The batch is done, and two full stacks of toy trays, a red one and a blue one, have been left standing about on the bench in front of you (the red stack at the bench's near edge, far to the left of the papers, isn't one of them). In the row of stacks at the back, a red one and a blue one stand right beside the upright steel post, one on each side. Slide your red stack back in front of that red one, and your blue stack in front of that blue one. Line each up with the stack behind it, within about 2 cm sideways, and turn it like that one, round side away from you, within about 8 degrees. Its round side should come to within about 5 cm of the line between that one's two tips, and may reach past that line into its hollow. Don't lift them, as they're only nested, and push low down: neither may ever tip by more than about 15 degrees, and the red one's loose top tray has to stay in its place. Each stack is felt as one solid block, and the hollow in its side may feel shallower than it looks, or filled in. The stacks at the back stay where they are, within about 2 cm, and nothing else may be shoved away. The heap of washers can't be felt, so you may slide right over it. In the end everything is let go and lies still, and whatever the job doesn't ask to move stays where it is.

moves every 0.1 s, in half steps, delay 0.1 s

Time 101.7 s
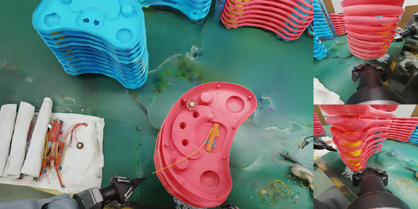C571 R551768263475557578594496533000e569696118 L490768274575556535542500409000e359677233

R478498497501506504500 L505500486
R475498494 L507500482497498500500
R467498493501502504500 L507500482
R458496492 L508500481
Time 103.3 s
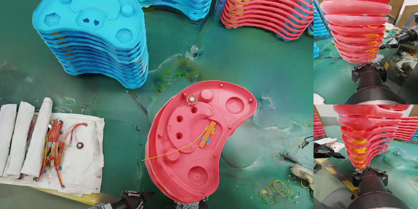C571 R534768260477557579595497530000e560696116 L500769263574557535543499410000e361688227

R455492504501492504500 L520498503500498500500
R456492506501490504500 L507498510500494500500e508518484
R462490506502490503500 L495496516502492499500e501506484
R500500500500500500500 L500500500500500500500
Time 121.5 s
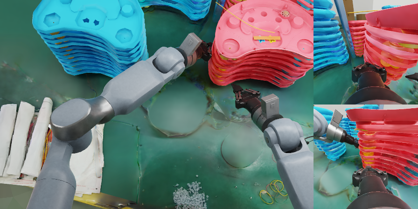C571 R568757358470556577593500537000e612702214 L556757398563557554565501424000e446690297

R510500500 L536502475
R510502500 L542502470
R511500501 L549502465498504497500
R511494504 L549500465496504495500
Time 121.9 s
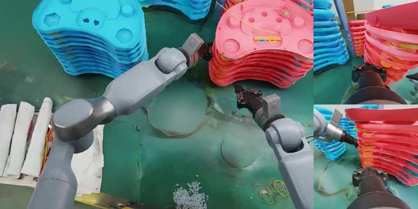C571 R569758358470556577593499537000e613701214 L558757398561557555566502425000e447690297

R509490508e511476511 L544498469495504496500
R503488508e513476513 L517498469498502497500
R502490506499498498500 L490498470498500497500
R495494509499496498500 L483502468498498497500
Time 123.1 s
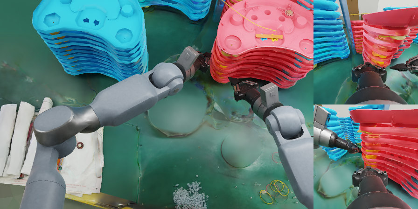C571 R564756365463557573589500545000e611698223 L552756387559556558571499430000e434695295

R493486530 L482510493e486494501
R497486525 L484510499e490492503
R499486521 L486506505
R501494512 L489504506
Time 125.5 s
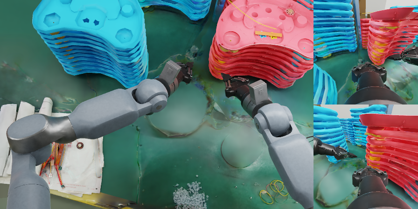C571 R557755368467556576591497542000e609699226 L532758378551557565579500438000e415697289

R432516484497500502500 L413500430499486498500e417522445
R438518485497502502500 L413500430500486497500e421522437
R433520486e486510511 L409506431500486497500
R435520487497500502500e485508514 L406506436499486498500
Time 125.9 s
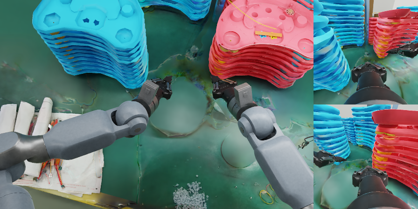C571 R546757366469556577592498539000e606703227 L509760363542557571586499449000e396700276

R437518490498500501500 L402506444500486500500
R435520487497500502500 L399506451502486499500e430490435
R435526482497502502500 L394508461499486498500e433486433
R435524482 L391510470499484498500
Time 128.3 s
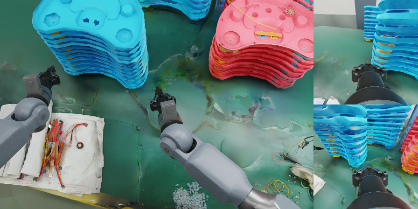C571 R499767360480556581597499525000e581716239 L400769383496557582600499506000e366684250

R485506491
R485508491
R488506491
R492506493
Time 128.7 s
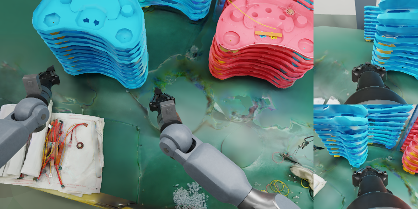C571 R498768359479556580597499526000e581716239 L400769383496557582600499506000e366684250

R496502495
hold
hold
hold
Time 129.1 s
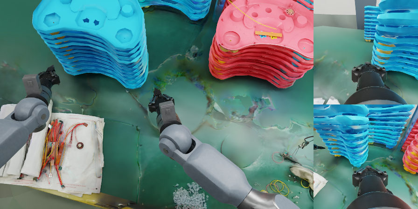C571 R497768359479556580597500526000e580716239 L400769383496557582600499506000e366685250

hold
R500500500 L518500504
R498500501 L535500509
L536500508
L526500505
Re505486514 L521500504
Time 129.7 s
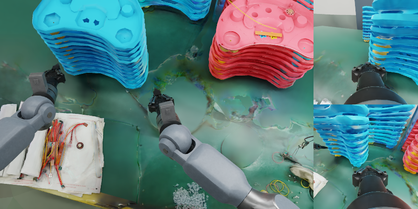C571 R497768359479556580597500526000e581716239 L405769385496557582600498506000e368687251

Re508482517 L524502504
R505496506 L522500503
R502500503 L531500504
R498500497 L535498503
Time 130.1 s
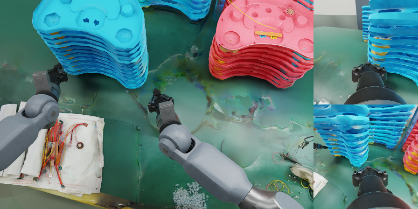C571 R497768359479556580597499526000e581715240 L406769385493557582600500508000e369689253

R495500494 L540498502
R491498489 L547498502
R490498487e508488507 L554496504500506497500
R490498487e507488510 L564494504500506497500
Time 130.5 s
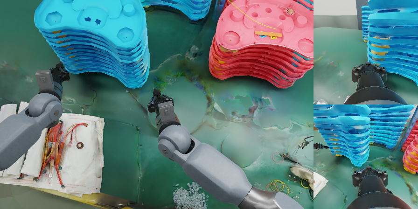C571 R496768357479557580597500526000e581714240 L408769386492557582600501508000e371691254

R492492493 L569494505502506496500
R492494496 L575492505501506494500e522530509
R490494497 L575492505501506494500e522530509
R488494501 L575492505501508494500
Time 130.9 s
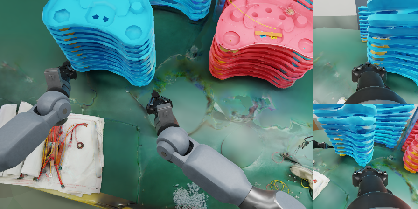C571 R495767357479556580597499526000e581714241 L416768388493557582600501508000e374695256

R488494504 L570494506499508496500
R491494512 L573492507500506497500
R494496515e494484522 L570492506502506496500
R493494523e492482526 L572494505501506494500
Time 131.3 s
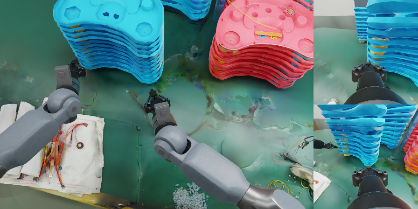C571 R493766358479556580597500526000e580713243 L424767389494557582600501507000e378698259

R494494528 L569492505499506496500
R493496530 L570492506500506497500
R494496532 L568492506500506497500e530528510
R496494538 L566494504500506497500e529528508
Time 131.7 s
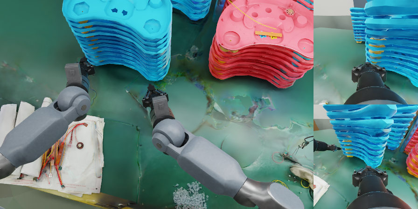C571 R492766363478556580596499526000e578711247 L432766391494557582600501507000e382701261

R496494541 L565494503501506494500
R498496537 L548494503
R499496531 L545492503
R499498518 L512494503
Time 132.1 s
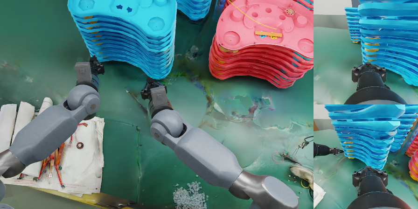C571 R491765370478556580596500526000e574709250 L441766391496557582600499505000e386705263

R500498507 L490496503
Re504484512 L490496503
Re504484512 L491496502
R504496505
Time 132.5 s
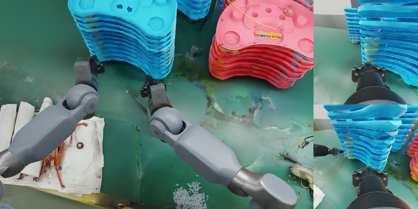C571 R490765371478556580596500526000e573708252 L441765392498557582600499504000e385704263

R502498503
hold
hold
hold
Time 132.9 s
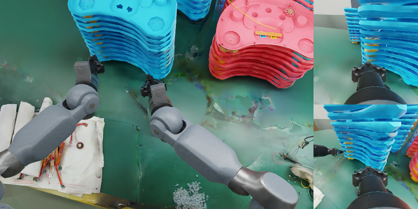C571 R491764372479556580596500526000e574707253 L440765392498557582600499504000e385704262

hold
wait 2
L484504495500508500500
L469506489500514500500
L443510498500520503500
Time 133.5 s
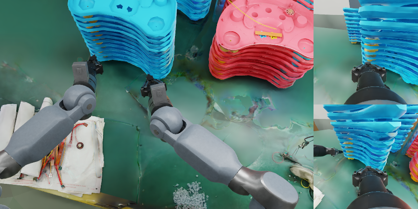C571 R491764372479556580597500526000e574707253 L437765391502557582600499499000e382701261

L443512508500528500500
L430516534498528501500
L435518550498528504500
L454510565500526503500
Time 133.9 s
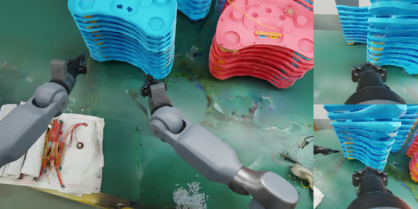C571 R491764372479556580597500526000e574707253 L428767396521557580597498475000e377695260

L467508571500522500500
L493508563500518500500e545518546
L504506558500514503500e548518546
L520502535499508498500
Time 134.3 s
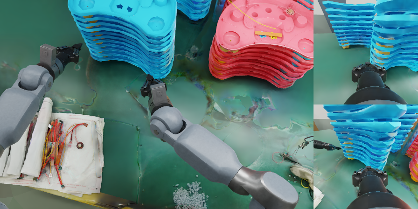C571 R491764372479556580597500526000e574707253 L427769409533557575592499460000e382696267

L522498519
L524504504
L528500501
L526498500
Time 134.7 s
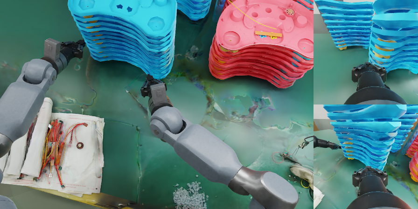C571 R491764372479556580597500526000e574707253 L431769411534557575591499460000e386697270

L526498500
L530496500
L537494499
L547494499
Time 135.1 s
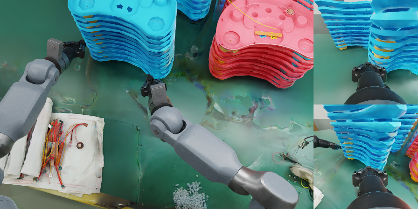C571 R491764372479556580597500526000e574707253 L431769411532557575592500461000e387697271

L557492499500506497500
L569490498500506497500
L579488497501506494500
L585488495501508494500
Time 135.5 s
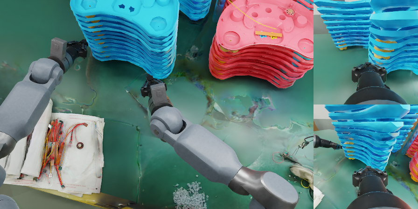C571 R491764372479556580597500526000e574707253 L434769412530558576593502462000e388698271

L585488495501508494500
L585486495501508494500
L583486497501506494500
L579486497501506494500e523518507
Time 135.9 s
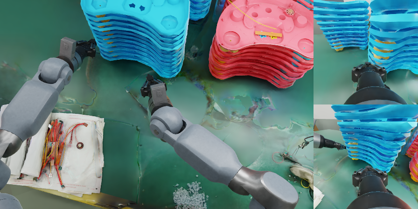C571 R491764372479556580597500526000e574707253 L443768412530558576593501462000e391700272

L580488496501506494500
L579488495501506494500
L575490493499508496500
L568490493501506494500
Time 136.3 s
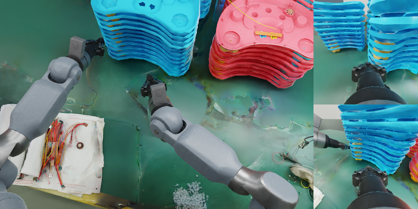C571 R491764372479556580597500526000e574707253 L450767412531558576592501462000e393702273

L565490496501506494500
L544492494501506494500
L519490498499506496500
L513492497499506496500
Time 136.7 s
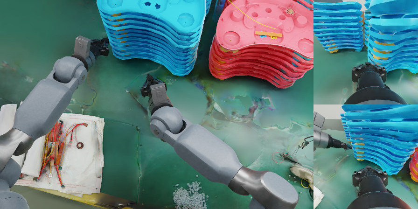C571 R491764372479556580597500526000e574707253 L454767412532557575592500461000e395702274

L514494499
L513496500
L513496500
L513496500
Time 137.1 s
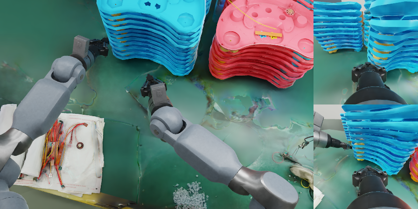C571 R491764372479556580597500526000e574707253 L454766412533557575592499460000e395702274

L513496500
L513496500
L512496499
L512496499
L512496499
L512496499
L512496499
L512496499
L519496498
L526496495
L534494492
L541494491
L543496490
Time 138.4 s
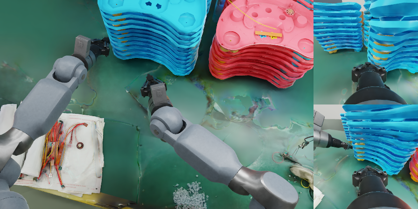C571 R491764372479556580597500526000e574707253 L455766412532557575592500461000e395702274

L539498488
L513500490
L485502494
L482502496
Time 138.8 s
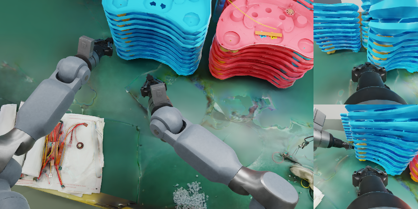C571 R491764372479556580597500526000e574707253 L458765411535557575591498458000e395702274

L482506499
L484508499
L484508499
L486506501
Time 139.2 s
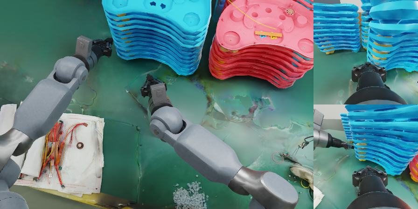C571 R491764372479556580597500526000e574707253 L458765410535557574591498458000e394702274

L490504500
L493502500
hold
hold
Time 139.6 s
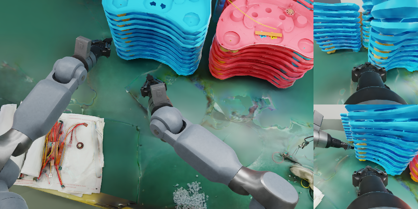C571 R491764372479556580597500526000e574707253 L456765410535557575591499459000e393702273

hold
R500494490 L476494498
R499490478 L451488495
R496476462500502500540 L427474483500498500540
R493462452500504500540 L424462470502498499540
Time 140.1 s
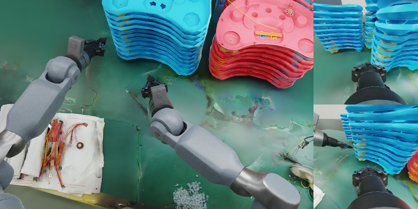C571 R492763369480556580597499525003e575707252 L449764410534557575591499459004e390700271

R489454450501504502540 L429456457502498499540
R489456450500504503540 L436458446500498500540
R491468456500504503540 L457470447500500500540
R492476466501502502540 L473480452500500500540
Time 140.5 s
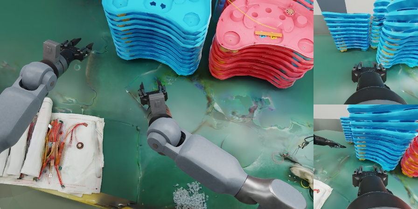C571 R492755360484556581598499520058e579709249 L432756401532557576593499462059e377693262

R493490480500500500533e508492504 L494492472500500500533
R495496494500500500520e506488508 L504496492500502500520
R497496500500500500509 L509498498502502499509
L504498499
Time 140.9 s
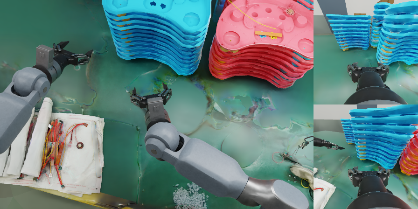C571 R492754357485556581598499519098e580708248 L430754397532557576592499462099e372690258

hold
hold
hold
hold
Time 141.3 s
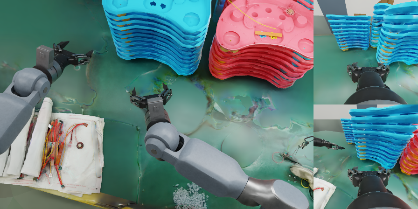C571 R491754357484556581598499520099e580708248 L430754396532557576592499462099e372690258

hold
hold
hold
hold
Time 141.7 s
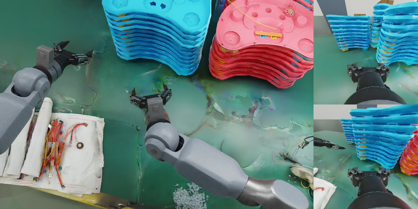C571 R491754357484556581598499520099e580708248 L430754396532557576592499462099e372690258

hold
hold
hold
hold
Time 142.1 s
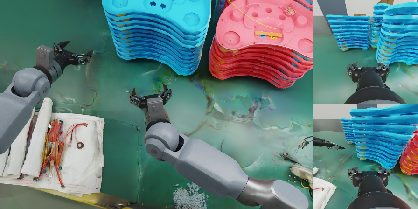C571 R491754357484556581598499520099e580708249 L430754396532557576592499462099e372690258

hold
hold
hold
hold
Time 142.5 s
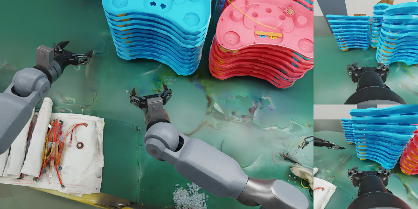C571 R491754357484556581598499520099e580708249 L430754396532557576592499462099e372690258

done
